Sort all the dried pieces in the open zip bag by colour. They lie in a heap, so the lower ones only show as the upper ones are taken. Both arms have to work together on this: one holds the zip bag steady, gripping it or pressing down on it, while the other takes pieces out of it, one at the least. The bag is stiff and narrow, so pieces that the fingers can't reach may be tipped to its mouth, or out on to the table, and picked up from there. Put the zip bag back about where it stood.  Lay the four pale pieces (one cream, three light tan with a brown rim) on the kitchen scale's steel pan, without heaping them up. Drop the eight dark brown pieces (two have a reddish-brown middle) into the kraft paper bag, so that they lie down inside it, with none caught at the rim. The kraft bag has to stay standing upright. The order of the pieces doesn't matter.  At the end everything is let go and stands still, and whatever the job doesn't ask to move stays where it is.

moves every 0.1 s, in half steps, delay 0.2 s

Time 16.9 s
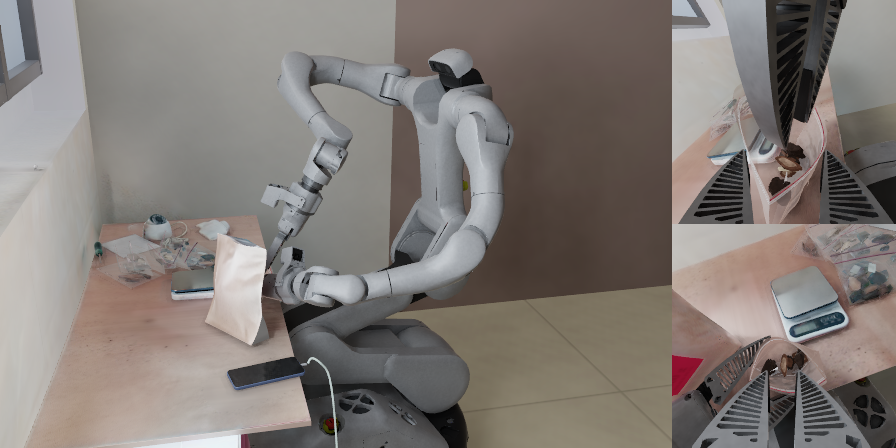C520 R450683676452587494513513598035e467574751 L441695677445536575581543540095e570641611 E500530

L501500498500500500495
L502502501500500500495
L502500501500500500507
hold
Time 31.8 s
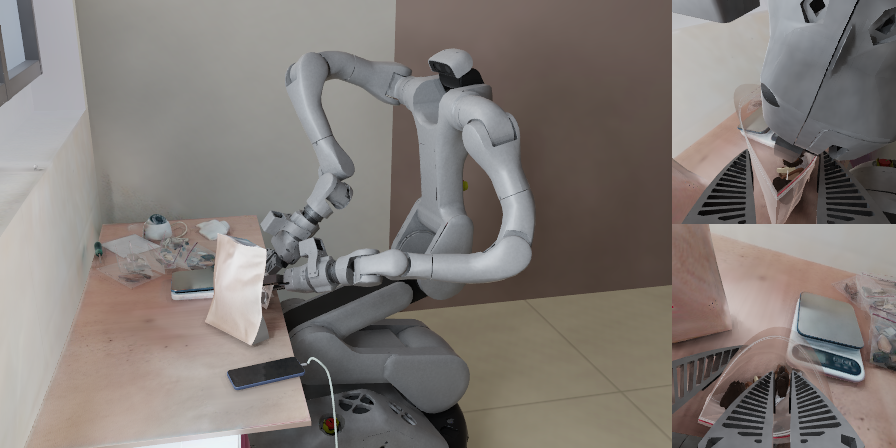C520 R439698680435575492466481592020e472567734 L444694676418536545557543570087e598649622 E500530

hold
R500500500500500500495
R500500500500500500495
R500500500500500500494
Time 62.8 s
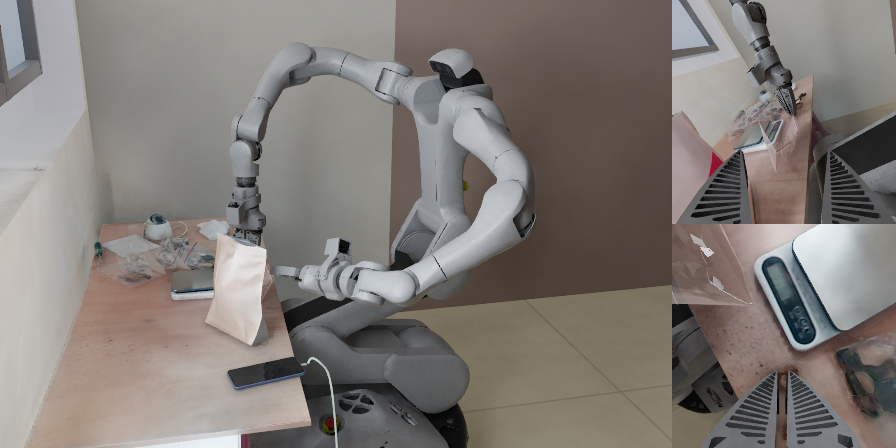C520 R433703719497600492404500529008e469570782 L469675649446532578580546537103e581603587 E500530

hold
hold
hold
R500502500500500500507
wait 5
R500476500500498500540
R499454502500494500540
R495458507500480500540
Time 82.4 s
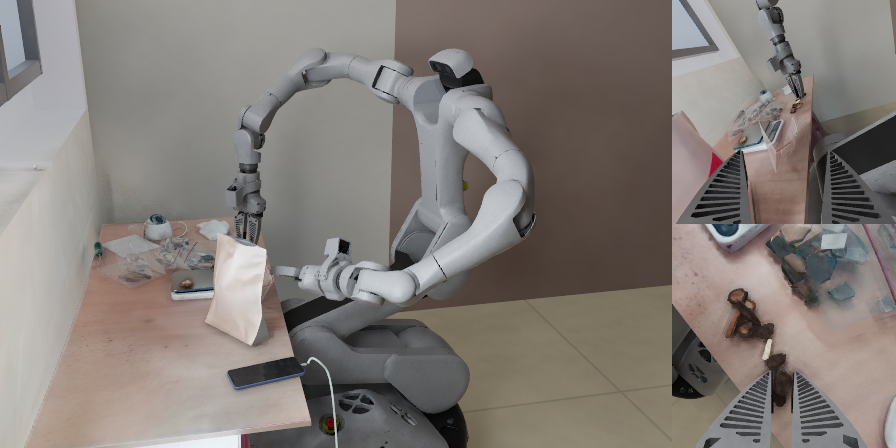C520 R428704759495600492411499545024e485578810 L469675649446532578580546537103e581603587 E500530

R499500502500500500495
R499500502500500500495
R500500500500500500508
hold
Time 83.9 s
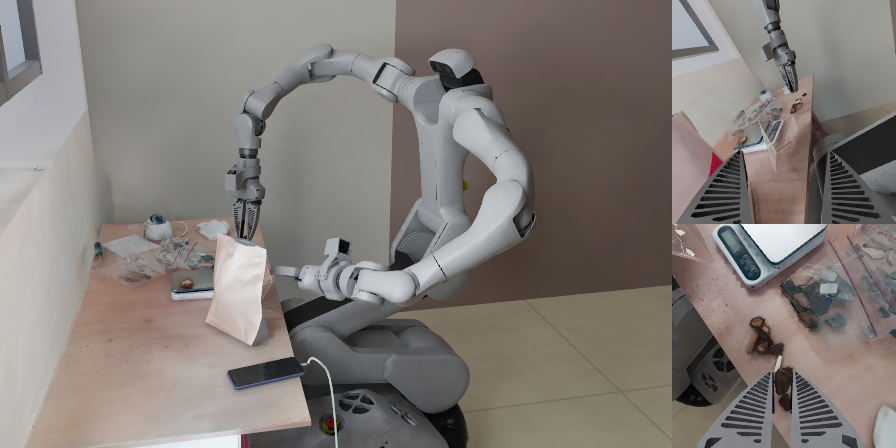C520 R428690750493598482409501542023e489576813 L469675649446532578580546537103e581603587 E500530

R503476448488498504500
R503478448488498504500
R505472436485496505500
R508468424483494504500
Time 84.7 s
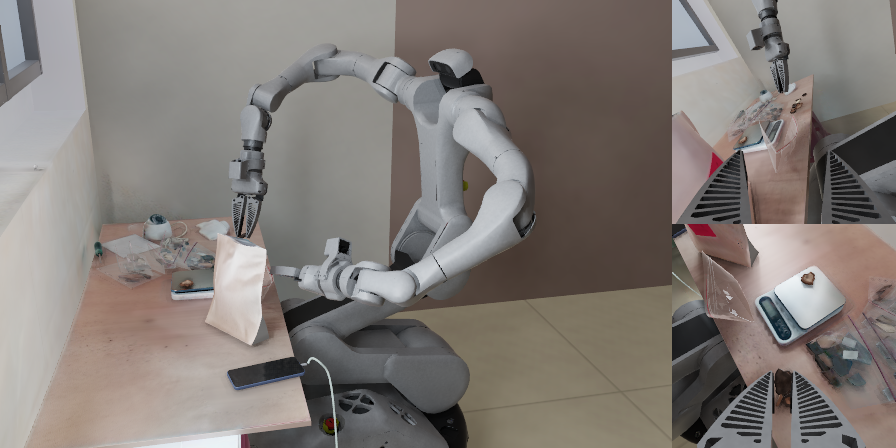C520 R430680727489592463407503536023e491576815 L469675649446532578580546537103e581603587 E500530

R509480450489496502500e497490497
R507480449489496502500
R505472436485496505500
R507468426483496506500
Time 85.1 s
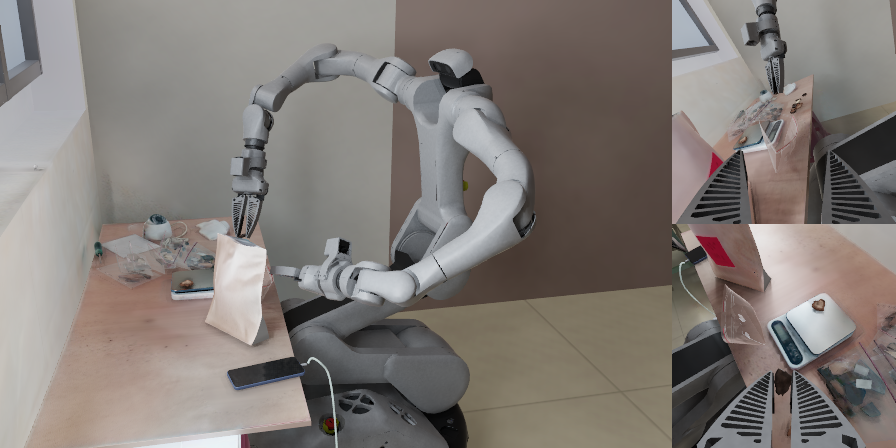C520 R431676716488588454406505533023e491576815 L469675649446532578580546537103e581603587 E500530

R509480448488496504500
R509480450489496502500
R507474436486496503500
R510470424483494504500
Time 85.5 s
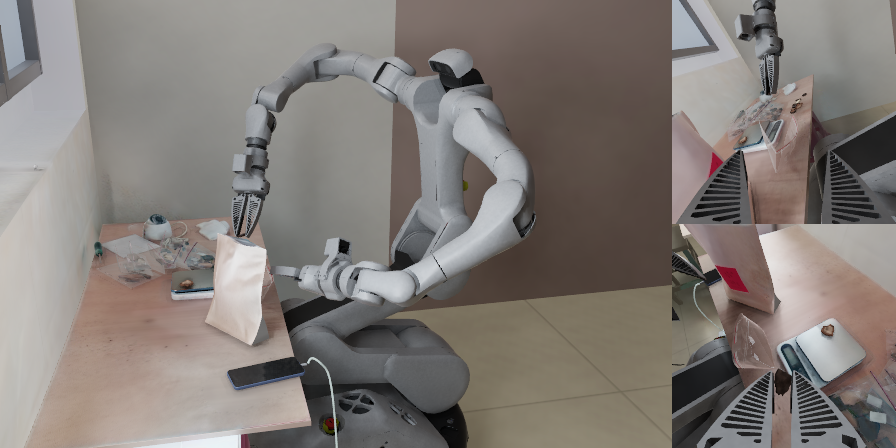C520 R432671704487583445405505530023e490576815 L469675649446532578580546537103e581603587 E500530

R509482448489496502500
R511482450489496502500
R512476436485494505500
R516470425483494506500
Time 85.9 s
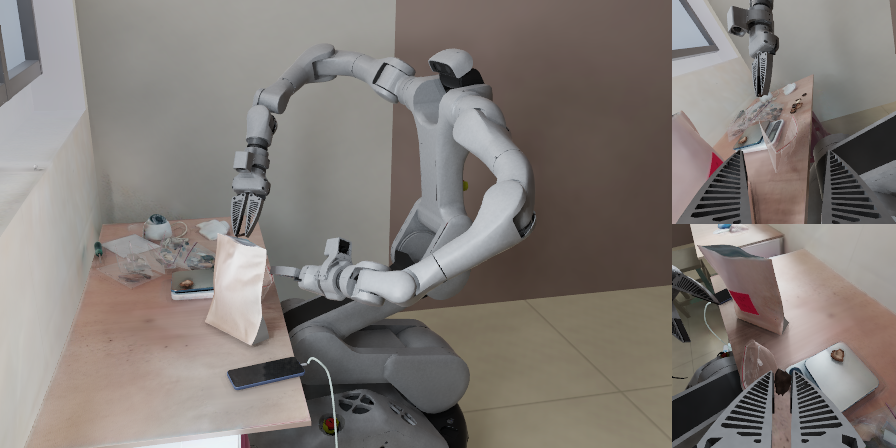C520 R434666693487577438404505527023e488576813 L469675649446532578580546537103e581603587 E500530

R513482449489496502500
R517482451487496501500
R519476439483494504500
R525472428481494505500
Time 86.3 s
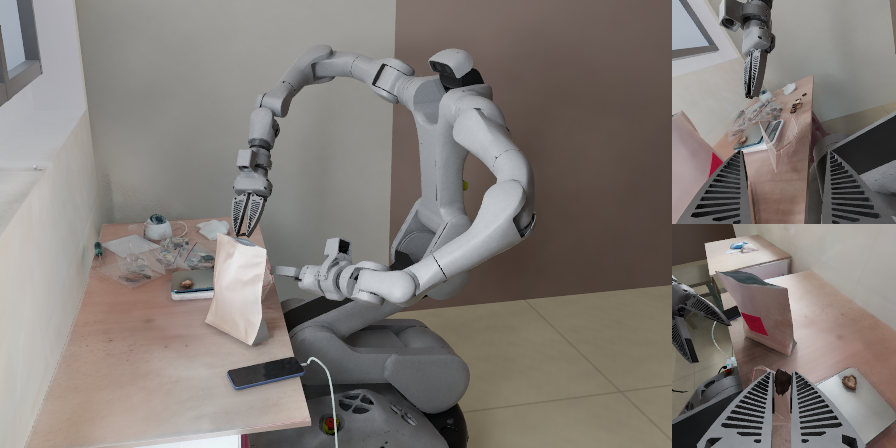C520 R436662682486570430403504523023e487577812 L469675649446532578580546537103e581603587 E500530

R519482451486496503500
R524484454486494503500
R529480442483494506500
R536476430478492507500
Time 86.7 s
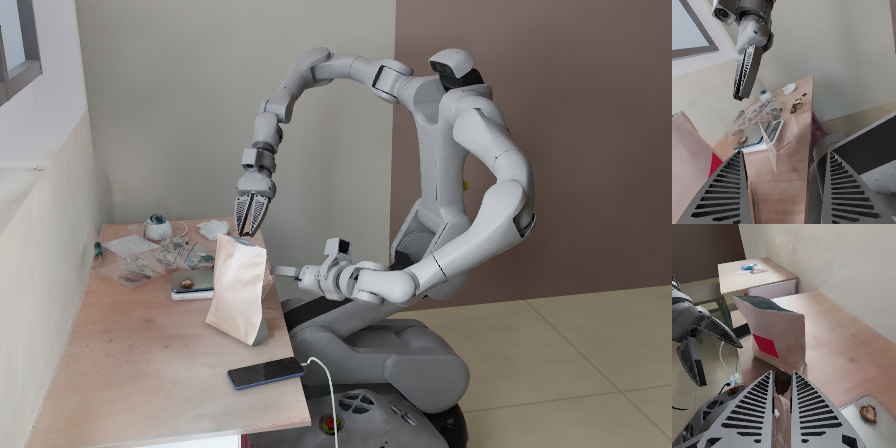C520 R440657671487562422402504520023e486579811 L469675649446532578580546537103e581603587 E500530

R527486452486494503500
R518482453487496501500
R513470439483494504500
R514466430481494505500
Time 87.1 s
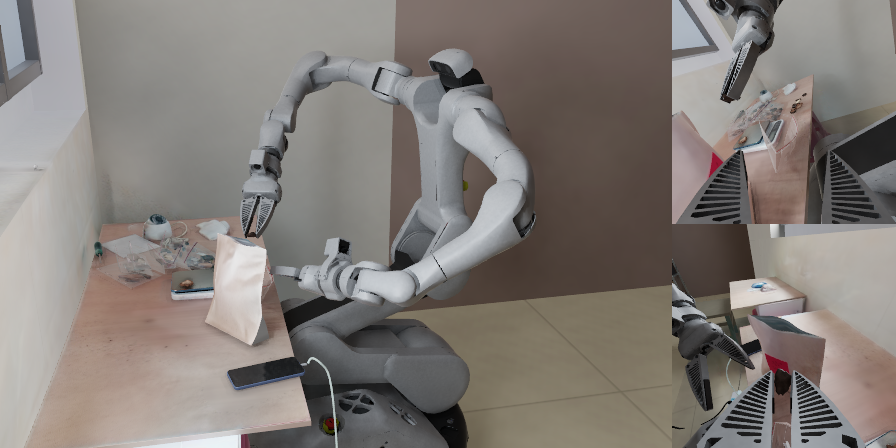C520 R444653661488552415401503516023e484581809 L469675649446532578580546537103e581603587 E500530

R511482455488496504500
R496470443490496503500
R478446419485496505500
R477444414485494505500
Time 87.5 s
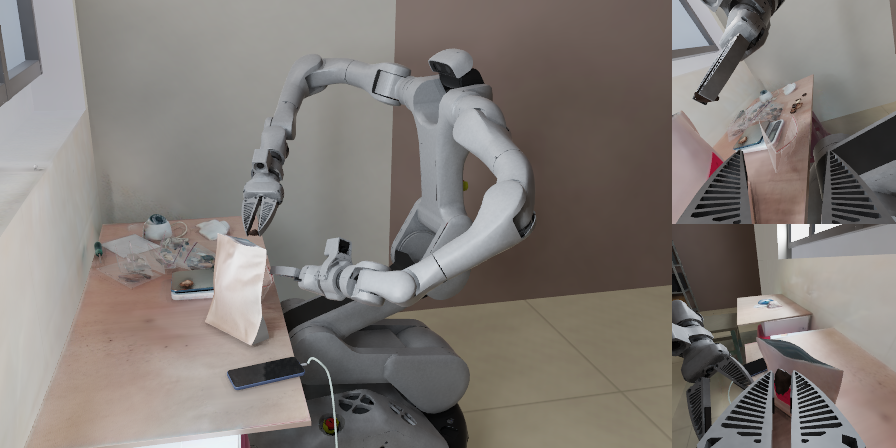C520 R446648650490543410401501512023e480583804 L469675649446532578580546537103e581603587 E500530

R484460430489496502500
R494478461
R502494484
R500498496
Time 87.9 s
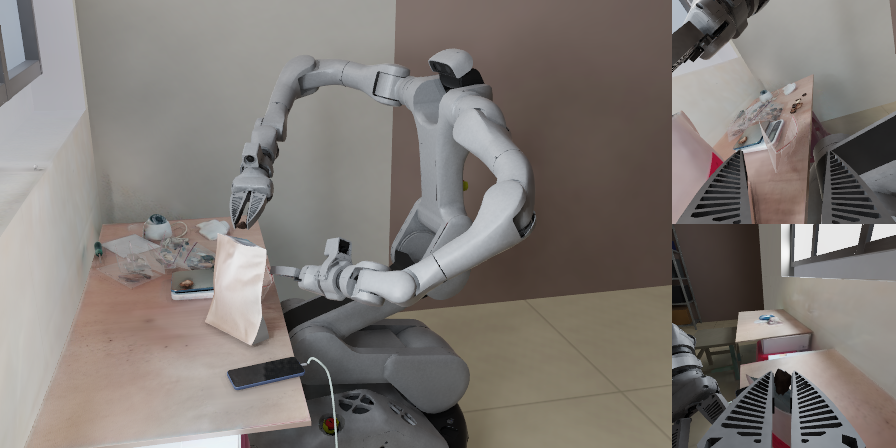C520 R442638636491535407400499510023e475583796 L469675649446532578580546537103e581603587 E500530

R500496496
R500496496
R501496496
R501498496
hold
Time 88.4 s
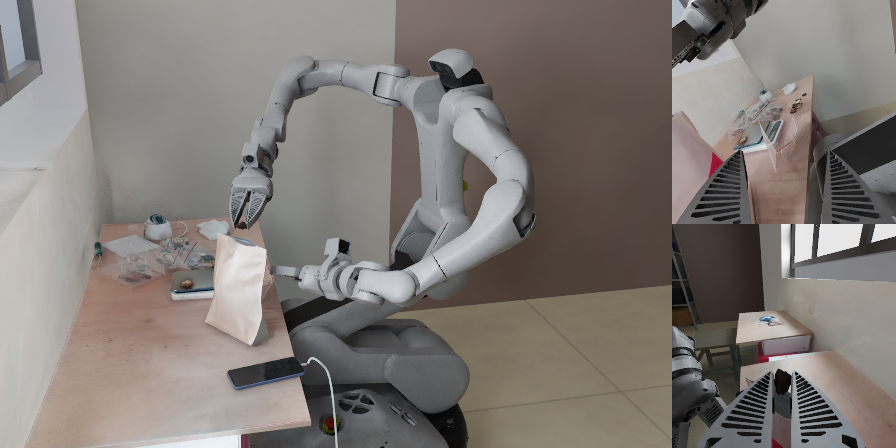C520 R442638635491534407400499509023e474583795 L469675649446532578580546537103e581603587 E500530

hold
hold
hold
R500500500500500500516
R500500500500500500515
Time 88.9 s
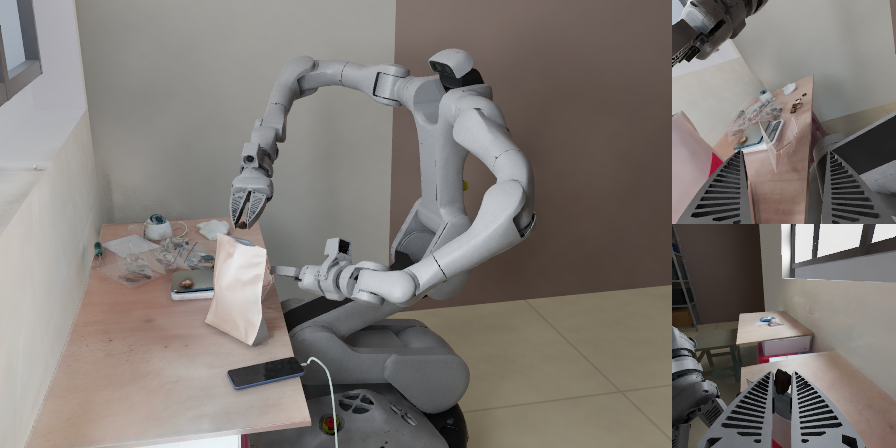C520 R442638635491534406400500509023e474583795 L469675649446532578580546537103e581603587 E500530

R497500501500500500510
R498500499
R500500500
hold
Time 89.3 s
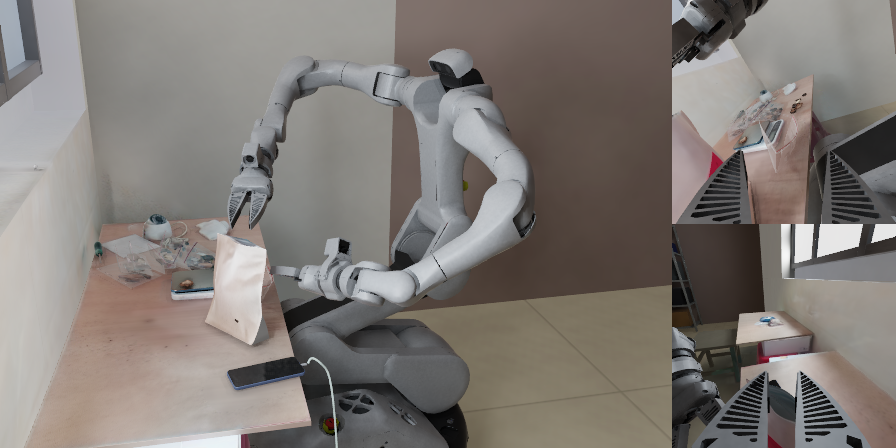C520 R442638635491534406400500509036e474583794 L469675649446532578580546537103e581603587 E500530

hold
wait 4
R500500528504498500500
R497500557506498500500
R492510576510498502500
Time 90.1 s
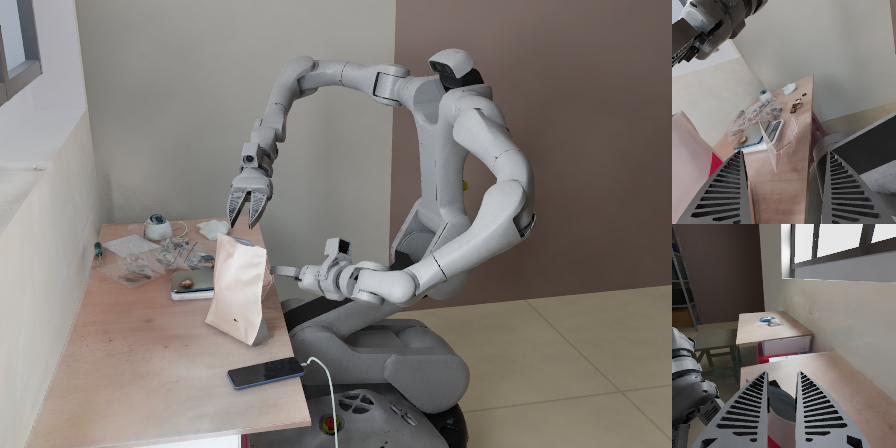C520 R442637636492534406400500509037e474583795 L469675649446532578580546537103e581603587 E500530

R491514578512498502500
R489516577514498503500
R491510550507498503500
R492514548509498504500e522508526
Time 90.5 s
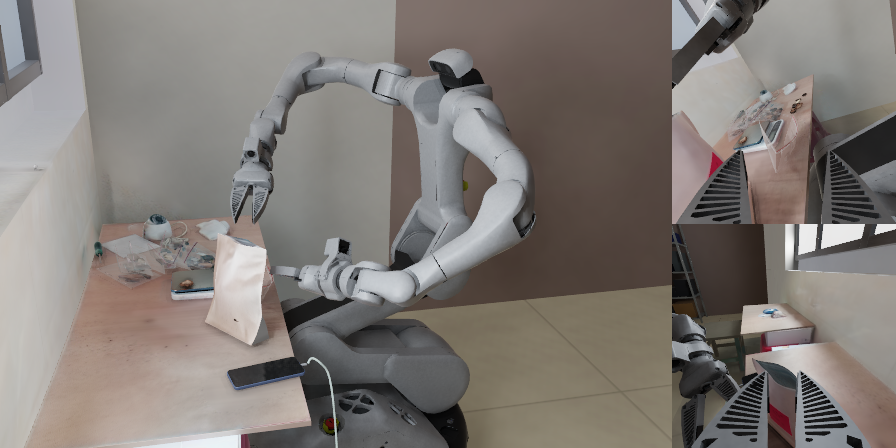C520 R442639649494540409400499506037e479581803 L469675649446532578580546537103e581603587 E500530

R495528562514496503500
R495532575516496502500
R494520549510498502500
R492518548510498502500
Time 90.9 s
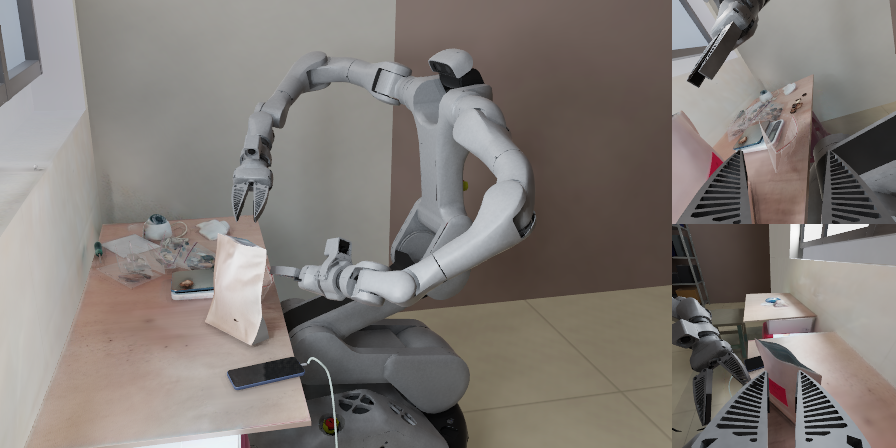C520 R442642660496547412400497503037e484581809 L469675649446532578580546537103e581603587 E500530

R495530562515496501500
R491532574516496502500
R489520550510498502500
R489520550510498502500
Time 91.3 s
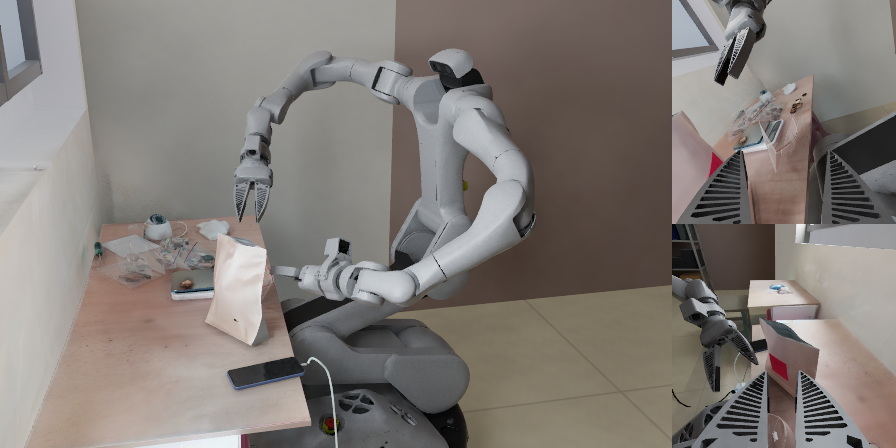C520 R442647670498553415400496499037e488581813 L469675649446532578580546537103e581603587 E500530

R491530563516496504500
R486534574518496505500
R489522550510500502500
R489522550511500500500
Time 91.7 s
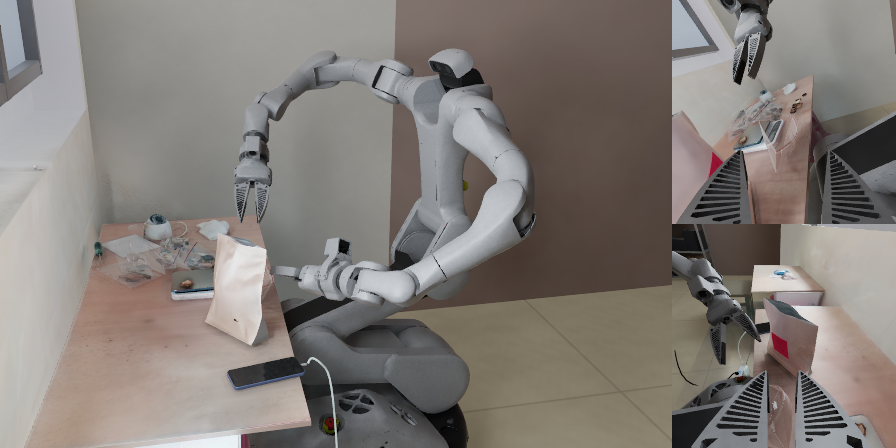C520 R441651681500560420400494495037e491582816 L469675649446532578580546537103e581603587 E500530

R491532563516496502500e510490508
R486536574520494503500e510488508
R485514544511498504500
R487518544511498504500
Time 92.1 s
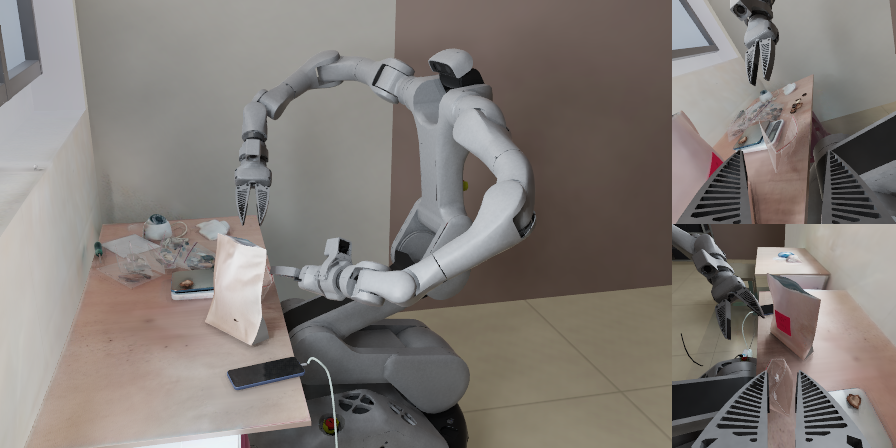C520 R441657692502567426401494492037e494581818 L469675649446532578580546537103e581603587 E500530

R489534562516496502500
R487536572520494503500
R488524547512498502500
R488522547512498502500
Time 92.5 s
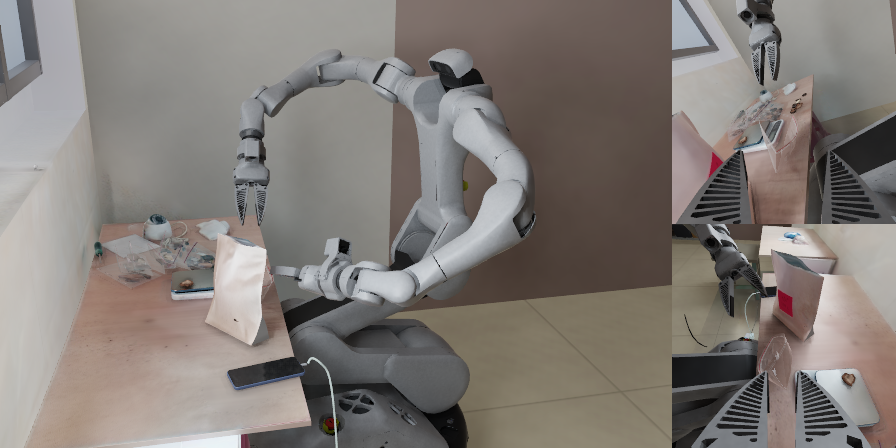C520 R439661702503574433401492487037e495581819 L469675649446532578580546537103e581603587 E500530

R489532562516496502500e500480500
R487536572520496503500e500478500
R480506540512496507500
R484512541511496504500
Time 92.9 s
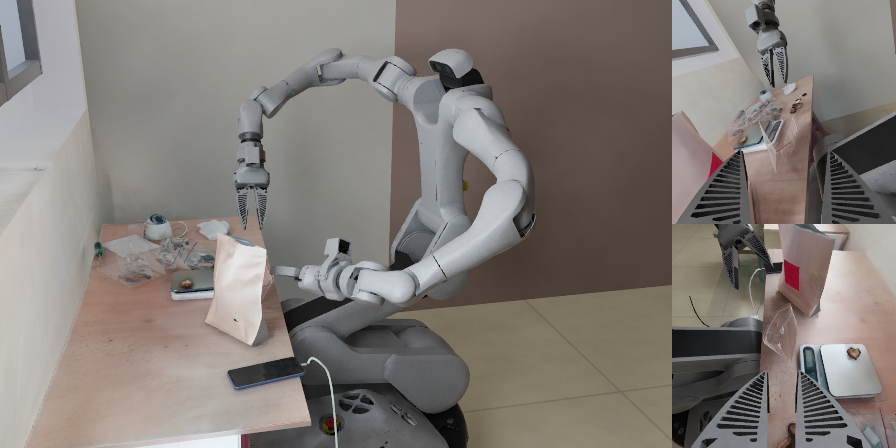C520 R439668714505581441402494484037e496580819 L469675649446532578580546537103e581603587 E500530

R489532562518494503500
R488536570520492503500
R492522544512496502500
R492522544512496502500e497478497
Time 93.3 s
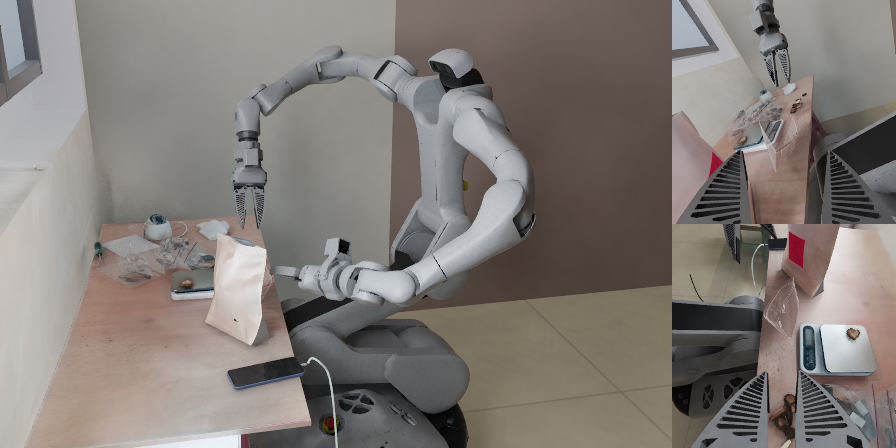C520 R436672724505586450403493479037e496578819 L469675649446532578580546537103e581603587 E500530

R490530560516494502500e495476496
R476524568519492507500
R487516544513496505500
R492520544512496502500
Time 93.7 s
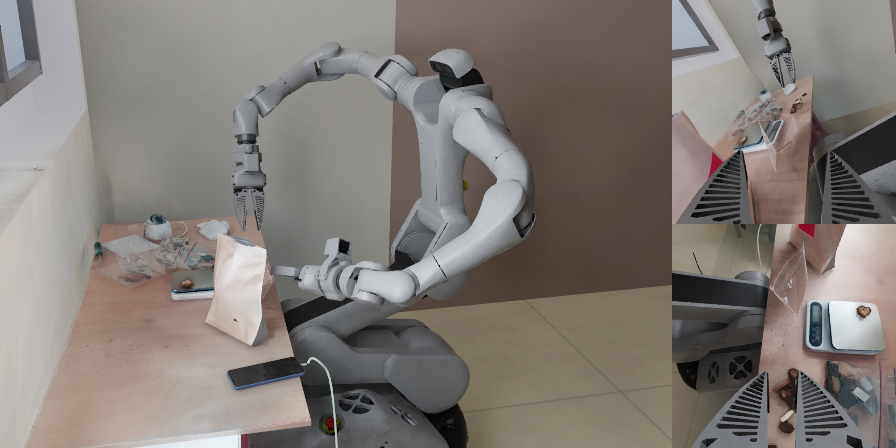C520 R435678734505591459404494474037e495575819 L469675649446532578580546537103e581603587 E500530

R490528560516494502500
R489536573520494503500
R495526547514496503500
R495524545513496501500
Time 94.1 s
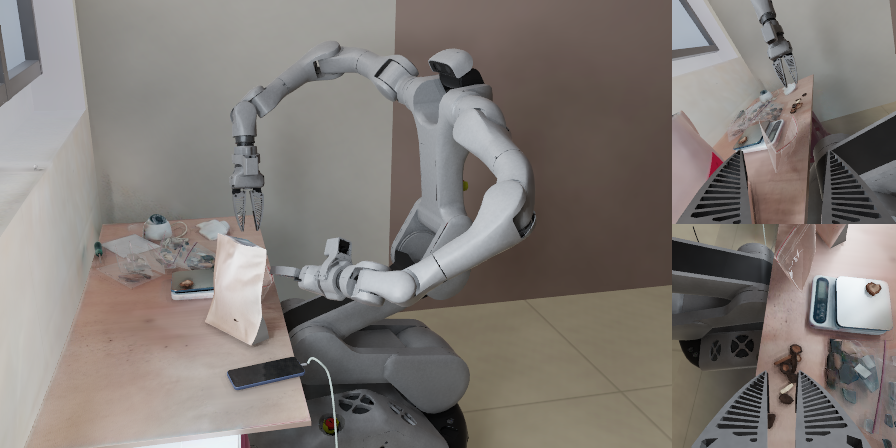C520 R433682744505595468405494470037e495574819 L469675649446532578580546537103e581603587 E500530

R491530561516494502500
R492534570520494503500
R495524547515496501500
R494518538510496502500
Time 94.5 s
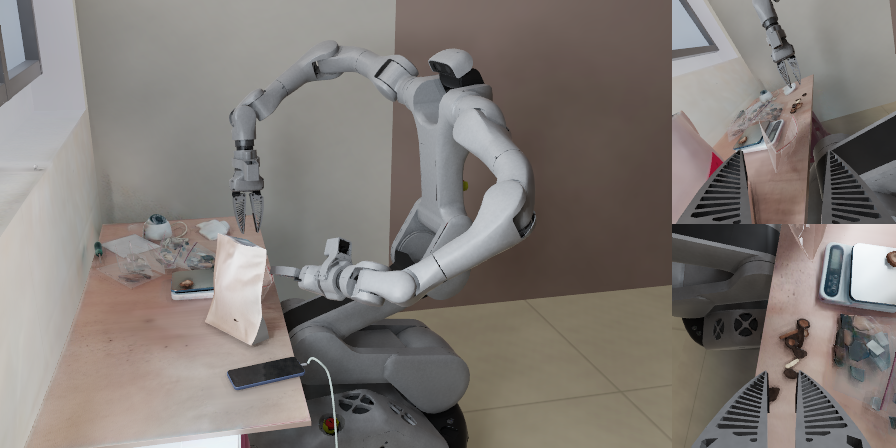C520 R432687755504597477406496466037e494574818 L469675649446532578580546537103e581603587 E500530

R495520541510496502500e500508500
R498520538510498502500
R497516531508498501500
R494512526508498501500
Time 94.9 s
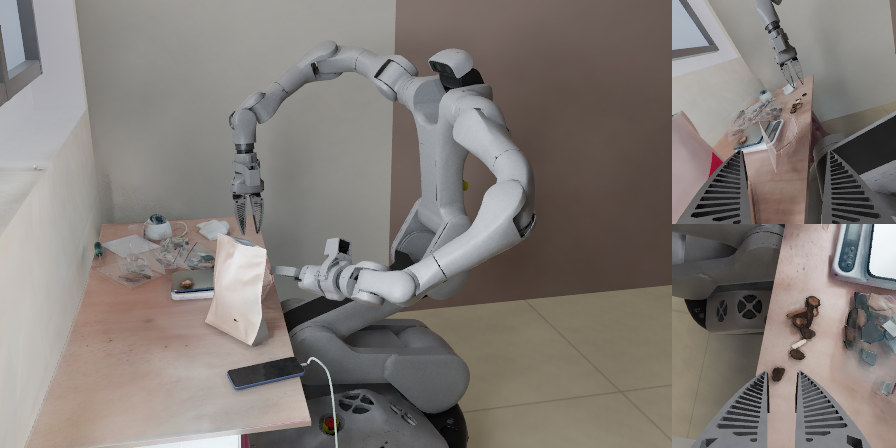C520 R431691762503599485407497463037e494574818 L469675649446532578580546537103e581603587 E500530

R497512525506498500500
R498510521
R498510521506500500500
R498510521506500500500
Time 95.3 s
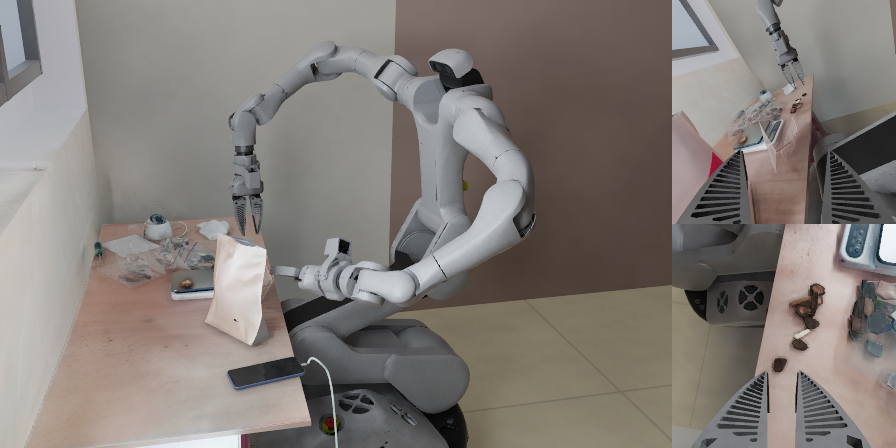C520 R430693766503599488408498461037e494574818 L469675649446532578580546537103e581603587 E500530

R498512523506498500500e501508503
R499510519e503510503
R501506509
R498502506
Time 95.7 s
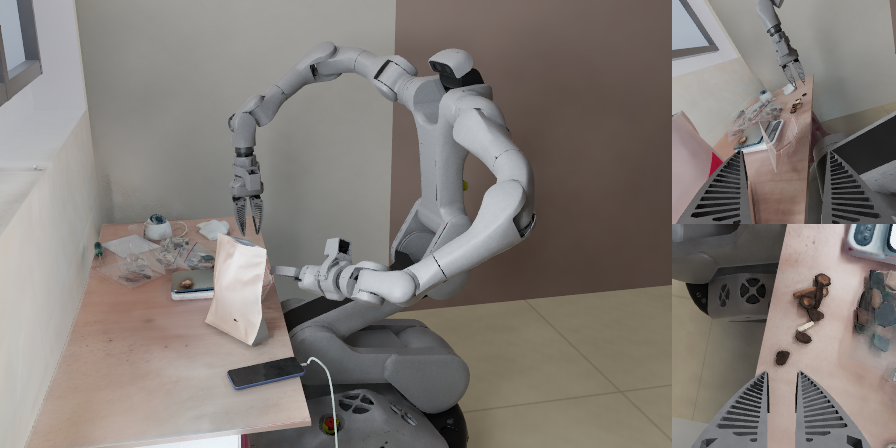C520 R430694769503600491408499460037e493574818 L469675649446532578580546537103e581603587 E500530

R498502506
R498500506
R499500504
hold
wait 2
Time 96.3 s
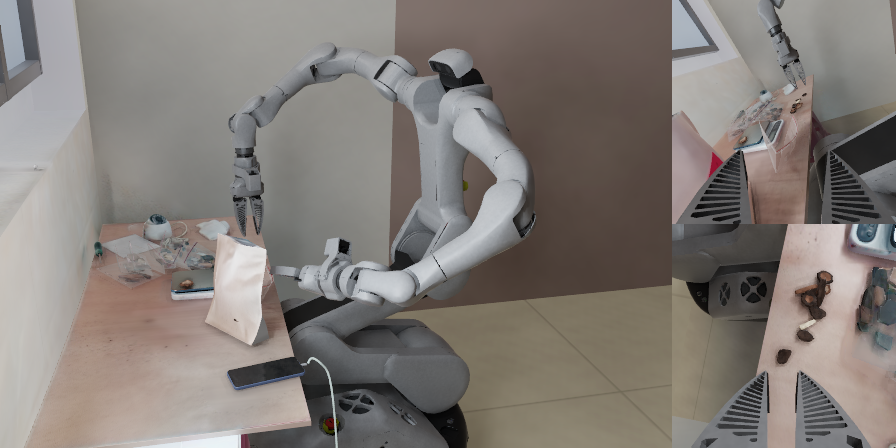C520 R430694769503600492408500460037e494575818 L469675649446532578580546537103e581603587 E500530

R501502498500508500495
R502504494500516500495
R506508485500524500500
R505508481499530502500
R509510482500532500500
R509510482500532500500
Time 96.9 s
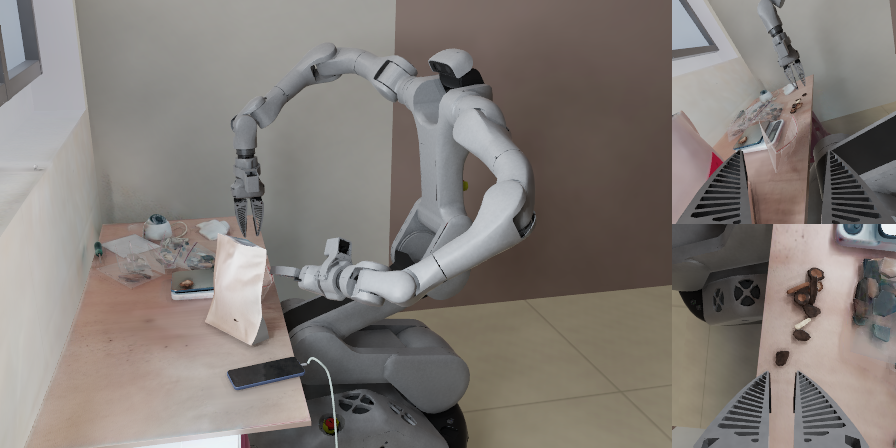C520 R430695768502600492404499472032e494575818 L469675649446532578580546537103e581603587 E500530

R508510486500526500500
R509510488501518498500
R506516490501510498500
R505520491
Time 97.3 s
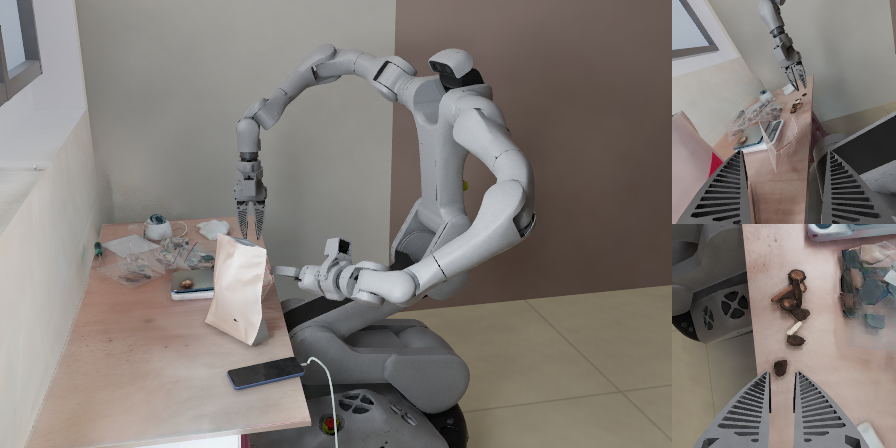C520 R432697765499600491400499492032e493576817 L469675649446532578580546537103e581603587 E500530

R505520491
R501516492
R500514494
R500510496
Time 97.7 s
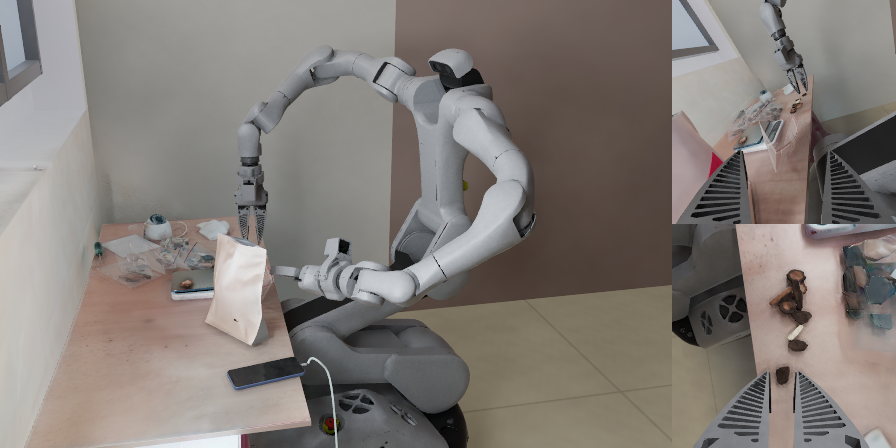C520 R432700763500600492400499494032e491577816 L469675649446532578580546537103e581603587 E500530

R501510496
R499510497e493492495
R500510496e493492495
R499506497
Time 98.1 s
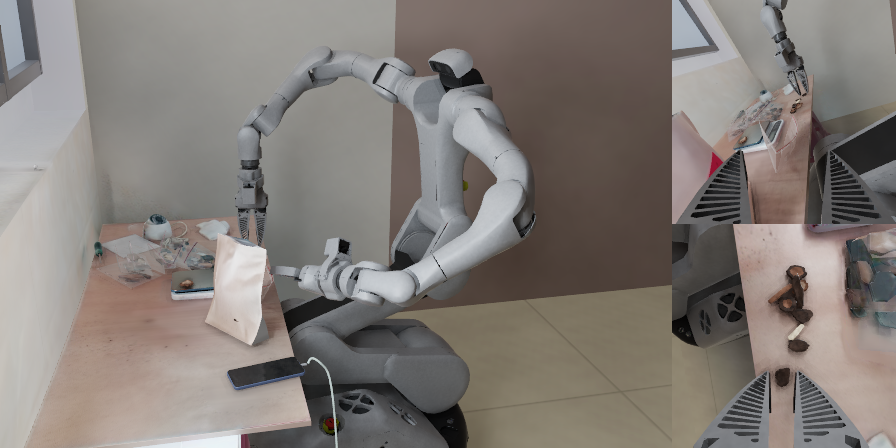C520 R432703763500600492400500495032e490577815 L469675649446532578580546537103e581603587 E500530

R500502496
hold
hold
hold
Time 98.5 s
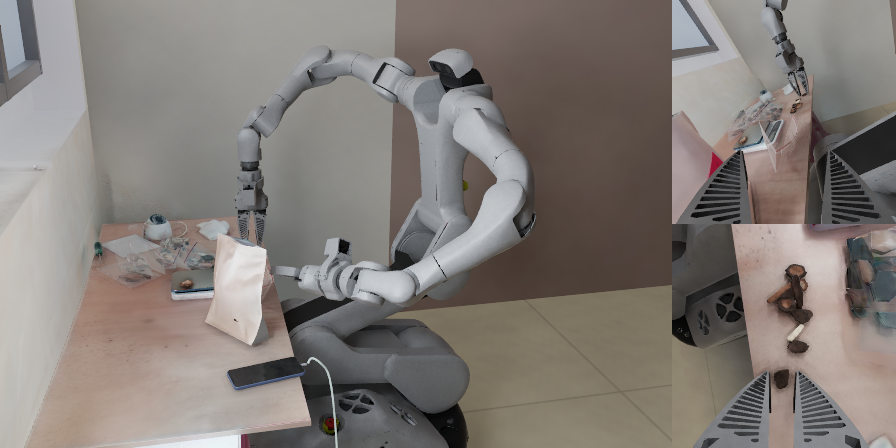C520 R432703763500600492400499495032e490577815 L469675649446532578580546537103e581603587 E500530

hold
R500500500500500500481
R500500500500500500481
R500500500500500500492
R500500500500500500495
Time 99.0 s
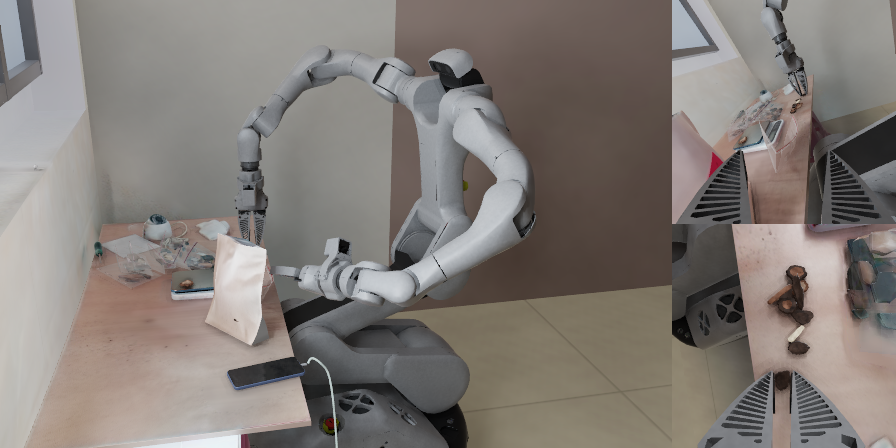C520 R432704763500600492400499495020e490577814 L469675649446532578580546537103e581603587 E500530

R500500500500500500495
R500500500500500500495
R500500500500500500505
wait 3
R495474496496500500500
R488448493494500500507
R482428463484502502500
R484420436480502503500
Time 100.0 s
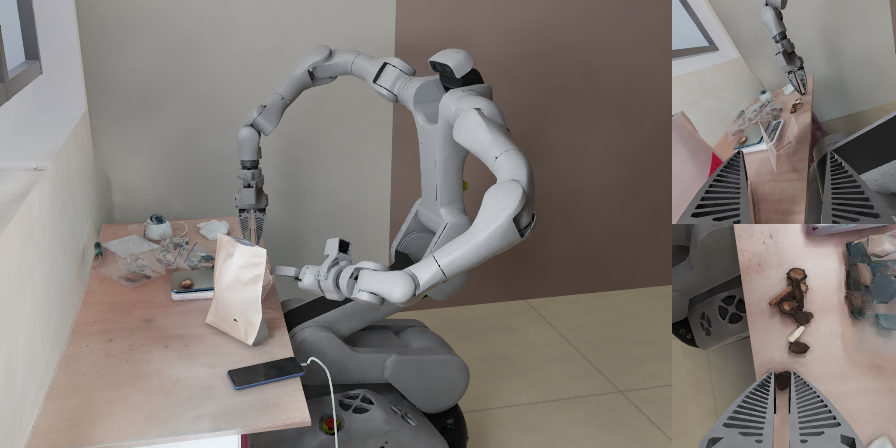C520 R432701763500600490400500495018e490576815 L469675649446532578580546537103e581603587 E500530

R495438423478502500500
R498456422480502501500
R504470429482502502500
R504470429482502502500
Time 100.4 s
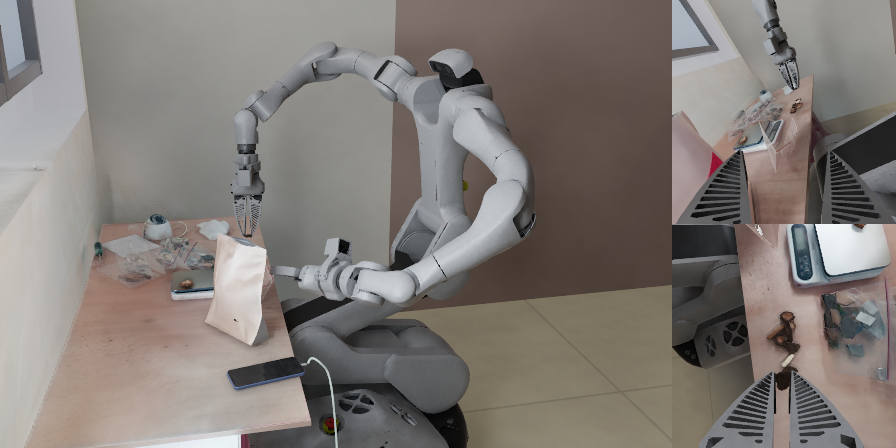C520 R431688751500598478400499496018e493575817 L469675649446532578580546537103e581603587 E500530

R504470429483502500500e495492496
R504472429483500500500e492490493
R504472429484500502500
R504472429484500502500
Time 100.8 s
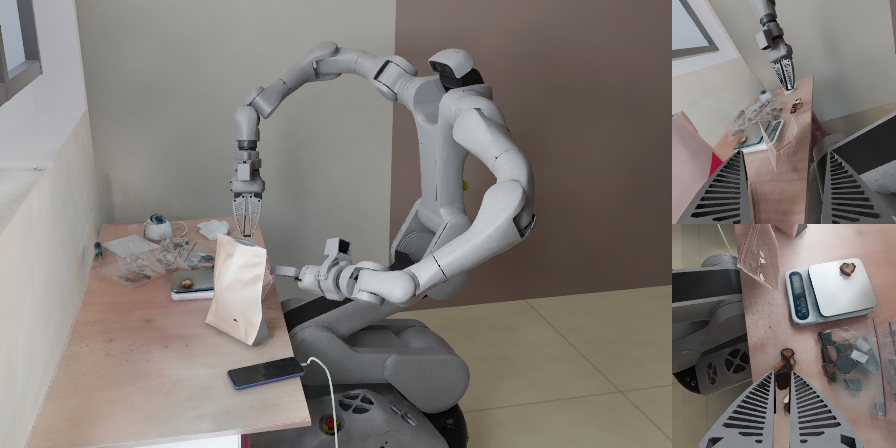C520 R432683736499594466400499499018e492575817 L469675649446532578580546537103e581603587 E500530

R505470427484500502500
R506472429485502501500
R508472428483500500500
R508474428483500500500
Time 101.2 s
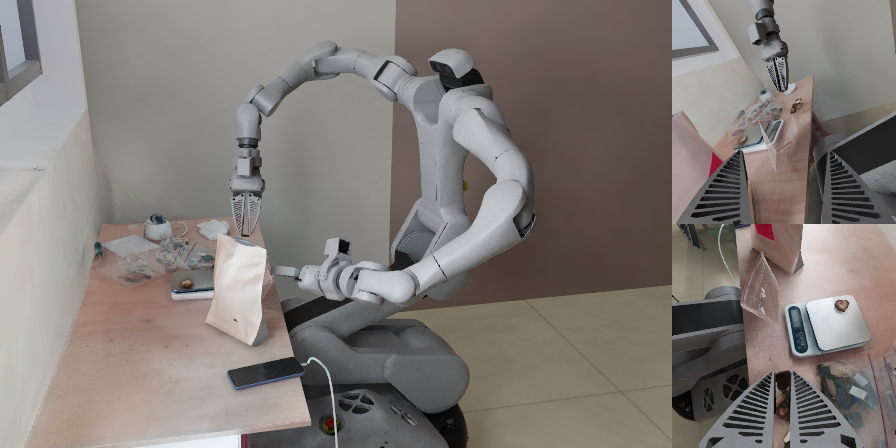C520 R432677722498590456400497500018e491574816 L469675649446532578580546537103e581603587 E500530

R508474428483500500500
R508474428485500501500
R508474428485500501500
R508474428483500500500
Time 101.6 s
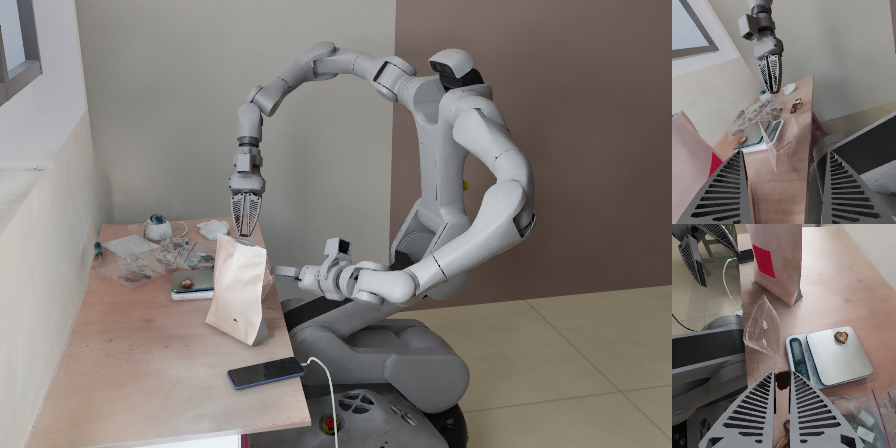C520 R433672708497584445400497501018e490574814 L469675649446532578580546537103e581603587 E500530

R508474428483502500500
R508474428485502501500
R513474428484500502500
R515474428482500502500
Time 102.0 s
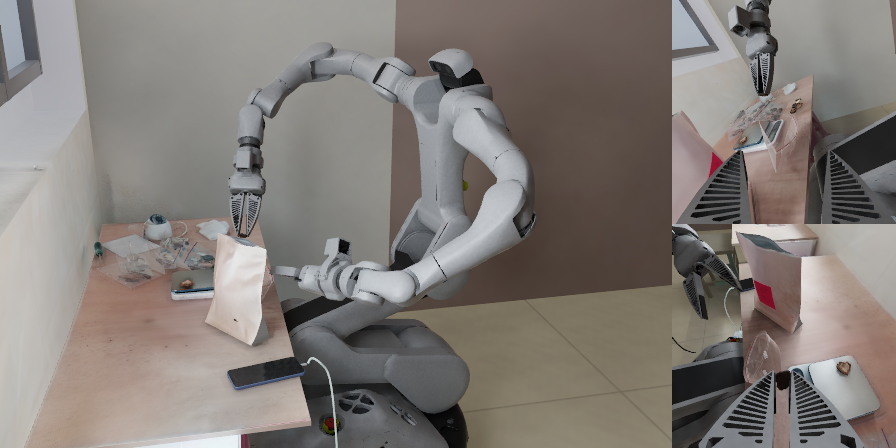C520 R434666694496577436400497503018e487575812 L469675649446532578580546537103e581603587 E500530

R517472429481500499500
R520474431481500499500
R527474431480500501500
R529474430480500501500
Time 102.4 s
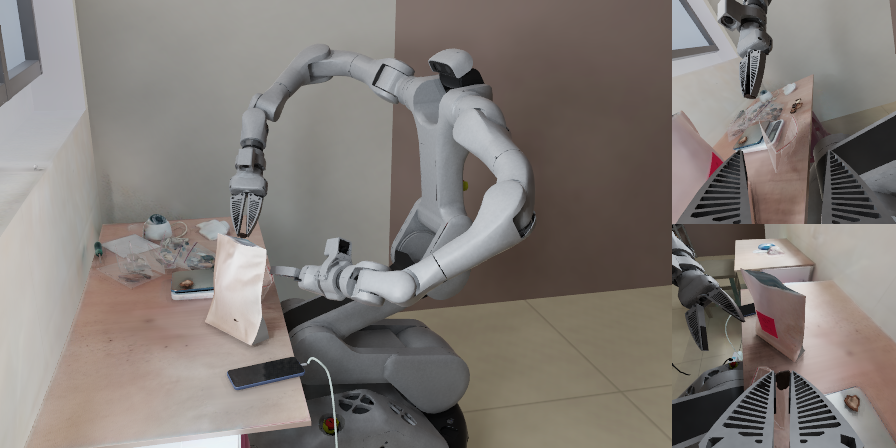C520 R437660680495568427400497505018e485576810 L469675649446532578580546537103e581603587 E500530

R533474431478500500500
R537476433478502500500
R538476435479502498500
R530470434481500499500
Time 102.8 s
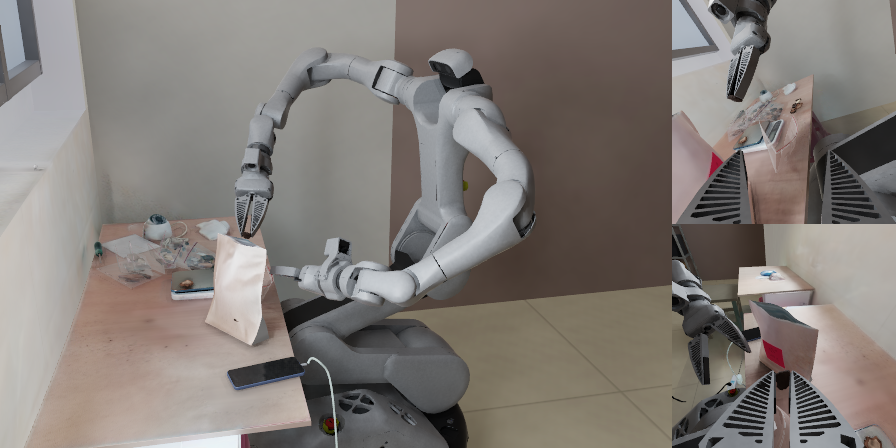C520 R441655666493557418400497507018e484579809 L469675649446532578580546537103e581603587 E500530

R518466432481500499500
R514464430483500500500
R497456424483500500500
R484444414483500500500e466516450
